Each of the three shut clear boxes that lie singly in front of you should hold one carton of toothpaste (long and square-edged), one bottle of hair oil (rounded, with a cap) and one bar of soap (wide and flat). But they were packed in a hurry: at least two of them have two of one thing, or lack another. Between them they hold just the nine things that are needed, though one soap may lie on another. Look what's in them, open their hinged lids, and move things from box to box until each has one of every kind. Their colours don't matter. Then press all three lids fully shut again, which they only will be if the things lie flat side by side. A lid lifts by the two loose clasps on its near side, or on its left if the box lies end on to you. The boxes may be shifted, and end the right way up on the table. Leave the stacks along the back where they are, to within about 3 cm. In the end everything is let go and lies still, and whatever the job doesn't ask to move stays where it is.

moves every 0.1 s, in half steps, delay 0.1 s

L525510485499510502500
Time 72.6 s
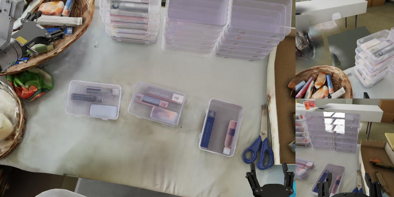C578 R575725257499528596600500501071e534676131 L437722350542557571585502447071e402714228

L550518471497518505500
L544518473499516504500
L544518473500518506500
L551522467498522507500
L560522462498524507500
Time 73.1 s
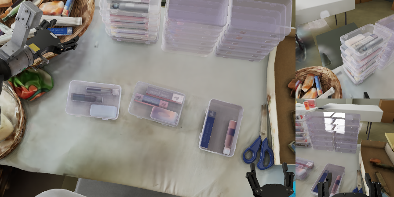C578 R575725257499528596600500501071e534676131 L448726344549559564577504436071e400713227

L535514477499514504500
L537514477497514505500
L549520469498518507500
L562522463498524507500
L540512478499516504500
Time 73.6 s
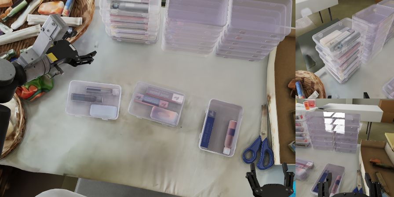C578 R575725257499528596600500501071e534676131 L460731336556563554565506425071e397712227

L536514479499514504500
L548520472500518506500
L562524462498524507500
L538514479499514504500
L536514479499514504500
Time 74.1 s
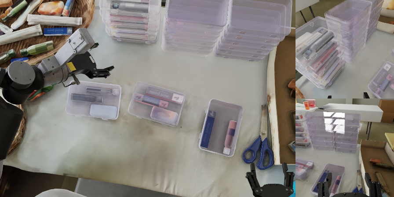C578 R575725257499528596600500501071e534676131 L472735329561566544553508415071e395711230

L548520472498520507500
L560524464498524507500
L534514482499514504500
L536514479499514504500
L548520472498518507500
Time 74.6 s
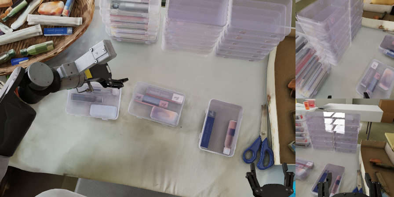C578 R575725257499528596600500501071e534676131 L482740322563570534539508408071e395711235

L560524462498524507500
L536514479499514504500
L536514479499514504500
L548520472497520505500
L560524464497524505500
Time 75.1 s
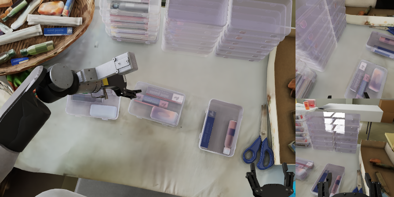C578 R575725257499528596600500501071e534676131 L492744316564573524526508404071e397711240

L536512481499514504500
L538512479499514504500
L549520474500518506500
L562524463498522507500
L538512479499514502500
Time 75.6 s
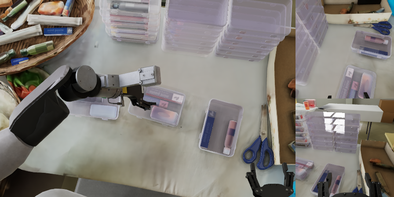C578 R575725257499528596600500501071e534676131 L505750308563577510508507401071e402711248

L538512479499514502500
L548520472498520507500
L562522463498524507500
L538512481499514502500
L538512479499514502500
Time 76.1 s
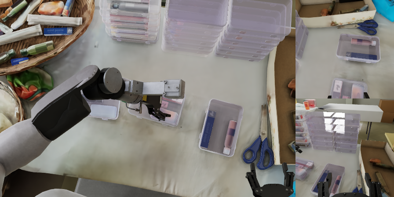C578 R575725257499528596600500501071e534676131 L517754300561579499492505400071e410711255

L545518475500518506500
L550518471500520506500
L538514479499514504500
L530512483499512502500
L527510486499510502500e518488526
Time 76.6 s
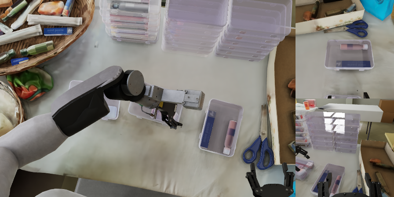C578 R575725257499528596600500501071e534676131 L527758294557582490479503402071e418711260

L522508490501508502500e513488525
L515506494501506504500
L512506492499506502500
L513504494
L513504494500506500500
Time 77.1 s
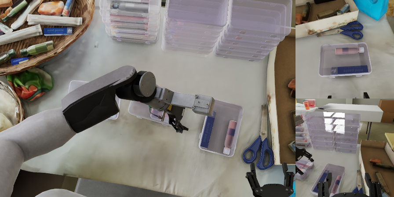C578 R575725257499528596600500501071e534676131 L531760292555583486473502404071e422709265

L514504492501506502500
L511504495
L505502496e502492514
Le497492511
L495502505
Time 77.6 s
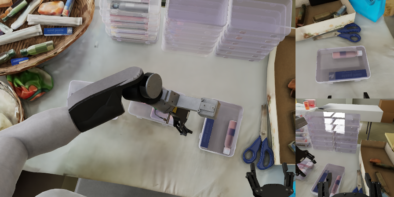C578 R575725257499528596600500501071e534676131 L534760289554582484470501405071e424708266

L499502502
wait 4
L511528501498500492500
L521556500496500485500
L513546494493498491500
L515544494493498491500
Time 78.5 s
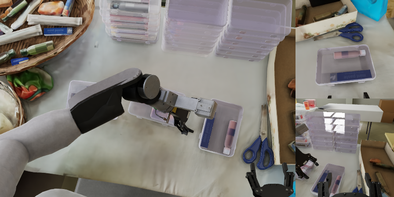C578 R575725257499528596600500501071e534676131 L536767290558580484470502405071e425709264

L527552499495498483500
L513546496495498489500
L510526493
Re490508503 L519510494
Re488508503 L519506494
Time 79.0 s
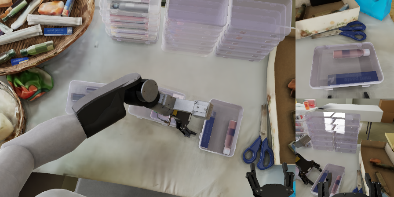C578 R575725257499528596600500501071e534676131 L540776290564575482471502404071e428711261

L517502495
L513496496
L509496495
L506490498
L506484498
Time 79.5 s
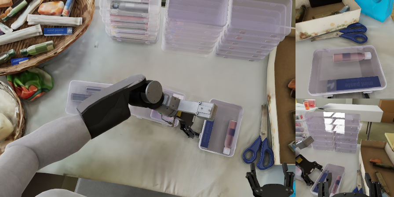C578 R575725257499528596600500501071e533676132 L543777289564574482471502404071e431711261

L506470498
L504462499e488492516
L508448498e487490518
L512442497501502496500
L527434492498502492500
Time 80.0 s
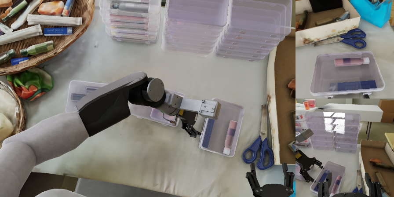C578 R575725257499528596600500501071e533677132 L544768289564574482471502404071e429710263

L535434492497500490500
L531448493497500490500
L538454489497500490500
L551454488498500492500
L550454486498500492500
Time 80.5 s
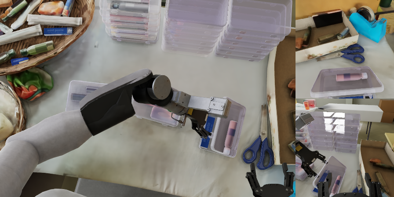C578 R575725257499528596600500501071e533677132 L551756287569570480471502404071e432709264

L554464487
L564472484499500496500
L562474482
L559488481e543482513
L567498481e551478512
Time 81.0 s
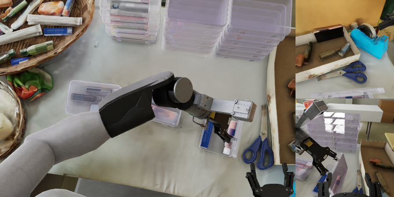C578 R575725257499528596600500501071e533677132 L565749283571567480471502404071e443708264

L551500483
L549506482
L556516484
L510506493501500504500
L455494509503500510500
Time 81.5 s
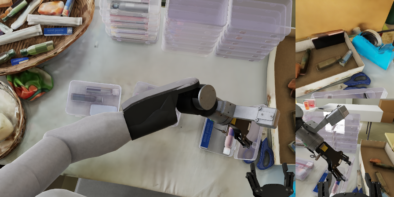C578 R575725257499528596600500501071e533677132 L578751280571568480471502404071e453704265

L446492515502498508500e450498529
R481510506496498499500 L445496510501494504500e441506519
R463520510491494498500 L433500507501490504500
R451522516490492501500 L426504503499486502500
R466514512492494502500 L452500499498490501500
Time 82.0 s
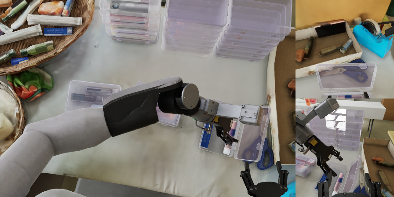C578 R571728258498532595600499503071e533677132 L563751283568572485477502403071e441705268

R458516514492494500500 L451502497496488501500
R447526517489492499500 L439504497496482501500
R435526521488490501500 L426510496496480501500
R454516515492492500500 L450506493498486499500
R452516516492492500500 L451504495498486499500
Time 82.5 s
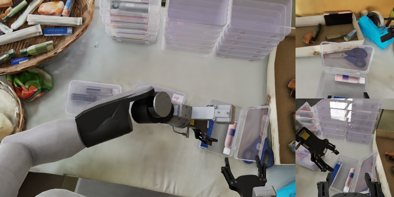C578 R560734261492541591600499509071e535678132 L548753283568573494490500400071e426711261

R445526518487492499500 L439504497496482499500
R436526523487490499500 L426510496496478501500
R455514517492492500500 L451506495496486501500
R455514517492492502500 L450506493496486499500
R445524518489492499500 L437504499498482499500
